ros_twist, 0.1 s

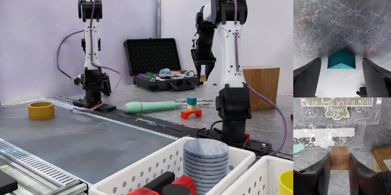R 319 -1 121, 29 30 -91, 72 -70 0, 24. L 196 444 14, 11 -13 -98, 75 67 -1, 62. Camera -809 -694 339, 73 64 -23, 66 -75 0

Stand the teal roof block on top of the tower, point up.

right_twist: {linear: {x: -0.087, y: -0.026, z: 0.019}, angular: {x: -0.01, y: 0.01, z: 0.18}}
right_gripper: {position: 0.000}
left_twist: {linear: {x: 0.000, y: 0.000, z: 0.000}, angular: {x: 0.00, y: 0.00, z: 0.00}}
left_gripper: {position: 0.062}
